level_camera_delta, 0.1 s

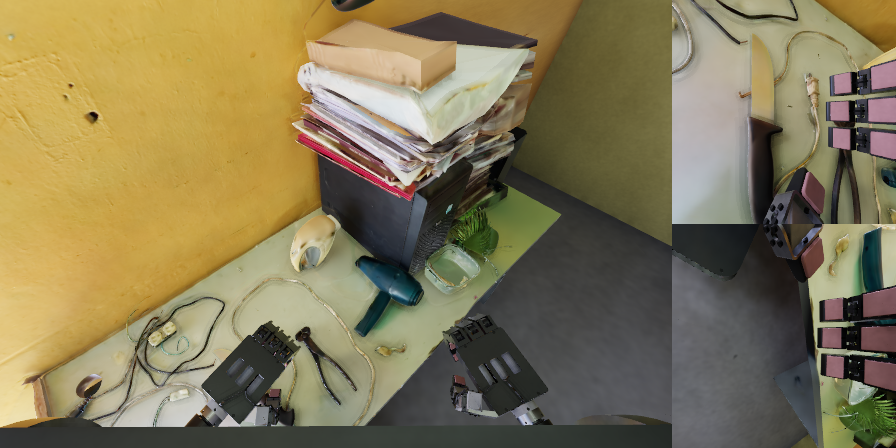R 287 791 254, -78 55 29, 43 14 89, 48, tips -26 91 161, -30 138 166, -36 162 144, -32 181 117. L -147 825 238, 83 56 1, 13 -17 -98, 59, tips -24 -98 158, -22 -157 170, -28 -179 146, -27 -199 119. Base. Camera 901, 0 75 67, 100 0 0

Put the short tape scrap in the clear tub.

R500500500500500500499t499500500i500501500m500500500r500501500 L500500500500500500499t500500500i500500500m500500500r501499500 B494508505
